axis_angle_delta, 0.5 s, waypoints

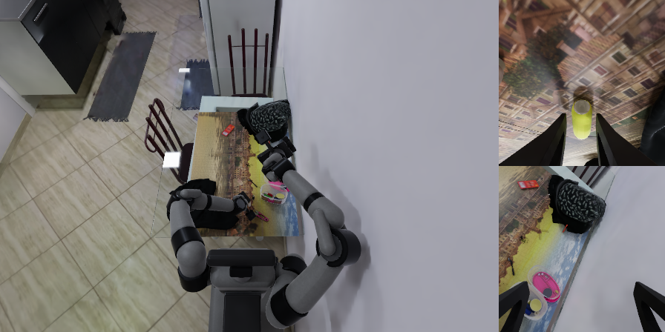R 454 -112 484, 80 0 -60, 37 -79 49, 89. L 404 59 17, 26 25 -93, -70 72 0, 25. Camera -142 -22 1352, 51 1 -86, 2 -100 0

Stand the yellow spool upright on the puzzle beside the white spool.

right position: 0.0 0.0 0.0; rotation: 0.59 0.70 -0.40 0.2
left position: -0.4 -1.0 0.0; rotation: 0.68 -0.72 -0.15 9.1; gripper: 1.7
